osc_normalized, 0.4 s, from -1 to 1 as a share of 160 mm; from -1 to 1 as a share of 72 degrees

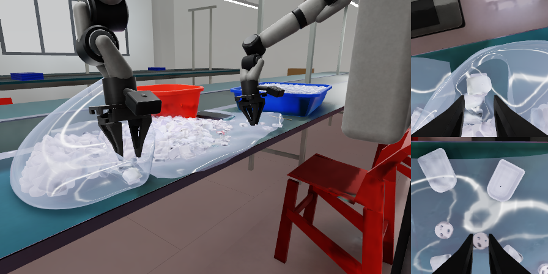R 358 -182 13, -19 0 -98, -1 100 0, 16. L 318 327 46, -14 2 -99, 20 98 0, 30. Camera -100 601 213, 62 -73 -27, -76 -65 0

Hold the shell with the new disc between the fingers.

[-0.047, 0.037, 0.280, 0.027, 0.091, -0.090, 0.76, -0.003, -0.044, 0.331, -0.001, -0.003, 0.009, 0.32]
